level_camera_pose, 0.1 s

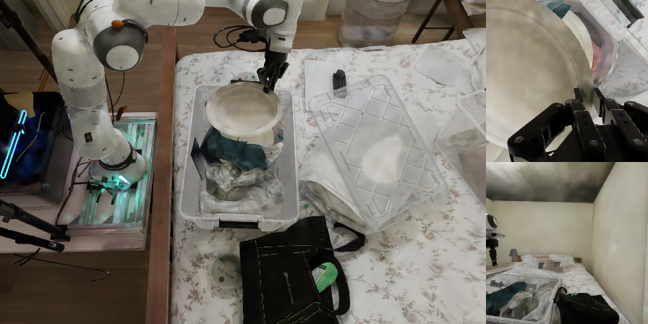R 87 852 713, -12 94 -32, 72 30 62, 20. Camera 1196, 0 89 45, 100 0 0
R522713428488594468572530562020

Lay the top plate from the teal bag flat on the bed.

R521713436495594467556530577000
